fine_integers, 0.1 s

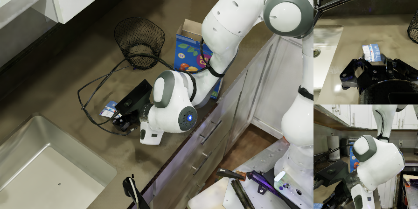R 479 374 13, 74 24 -62, 29 -96 -2, 63. Camera -263 732 1202, 48 -33 -81, -56 -83 0
47924,37390,1342,-26759,-3853,-12838,6301

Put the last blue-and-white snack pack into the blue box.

47367,36662,8503,-27900,-1680,-11736,2671
